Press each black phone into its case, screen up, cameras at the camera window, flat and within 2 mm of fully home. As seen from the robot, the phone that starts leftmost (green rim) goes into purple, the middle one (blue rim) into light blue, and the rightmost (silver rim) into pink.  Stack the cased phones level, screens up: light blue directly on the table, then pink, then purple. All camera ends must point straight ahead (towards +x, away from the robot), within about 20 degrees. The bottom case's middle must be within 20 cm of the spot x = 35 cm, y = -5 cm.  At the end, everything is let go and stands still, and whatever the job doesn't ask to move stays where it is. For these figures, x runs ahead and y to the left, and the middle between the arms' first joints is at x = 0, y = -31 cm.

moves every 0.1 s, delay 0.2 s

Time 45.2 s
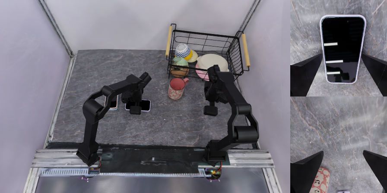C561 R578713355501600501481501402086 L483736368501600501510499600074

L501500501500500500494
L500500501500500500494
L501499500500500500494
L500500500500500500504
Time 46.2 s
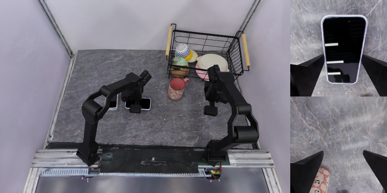C561 R578713355501600501481501402086 L482728368501600501516499599073

L466494507501540502500
L460501507501545502500
L460501506501546502500
L461500507501546502500
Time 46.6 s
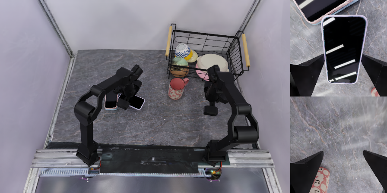C561 R578713355501600501481501402086 L470725371502600501559499581073

L460501507501546502500
L462501506501544502500
L464502506501542502500
L474502504501530501500
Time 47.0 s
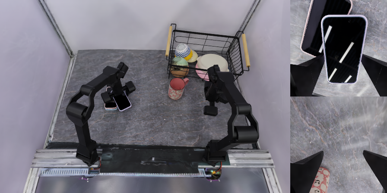C561 R578713355501600501481501402086 L454725373502600500595498530073

L484501502500519500500
L494500501500508500500
hold
hold
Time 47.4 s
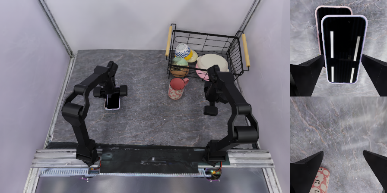C561 R578713355501600501481501402086 L447725375503600499600497501073

hold
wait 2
L494503506
L488506513
L487507514
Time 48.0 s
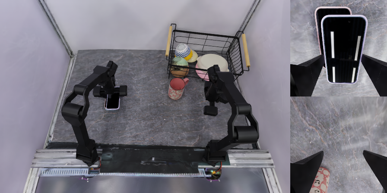C561 R578713355501600501481501402086 L446726376503600499600497501073

L490506511
L496505507
L499505503
L500503500
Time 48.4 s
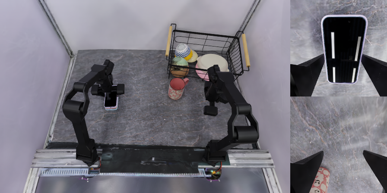C561 R578713355501600501481501402086 L442728380503600499600497501073

hold
hold
hold
L500500500500500501514
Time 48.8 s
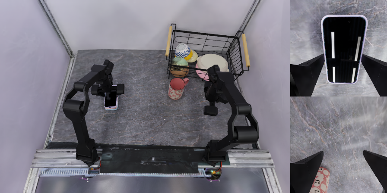C561 R578713355501600501481501402086 L443729380503600499600497501074

L500500500500500501514
L500491499500500500510
L500482499
L499476497
L499474496
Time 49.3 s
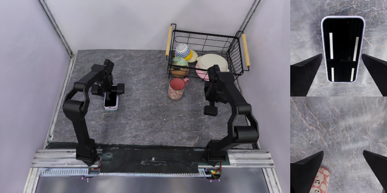C561 R578713355501600501481501402086 L442725380503600500600497501085

L498475492
L498475489
L497479487
L497484487
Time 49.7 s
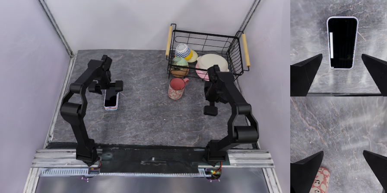C561 R578713355501600501481501402086 L442715376503600499600497501085

L498493492
L500498497
hold
hold
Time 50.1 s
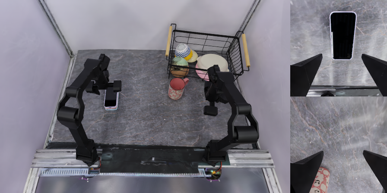C561 R578713355501600501481501402086 L441712374503600500600497501085

hold
hold
hold
hold
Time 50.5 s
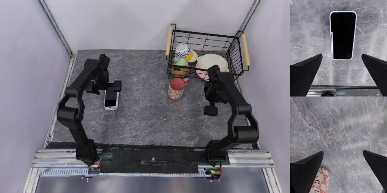C561 R578713355501600501481501402086 L441712374503600500600497501085

hold
hold
hold
hold
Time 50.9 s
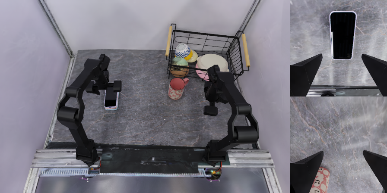C561 R578713355501600501481501402086 L441712373503600500600497501085

hold
hold
hold
hold
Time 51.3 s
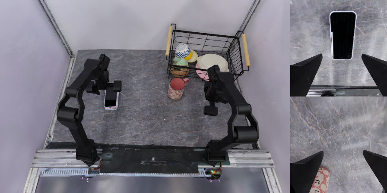C561 R578713355501600501481501402086 L441712373503600500600497501085

done
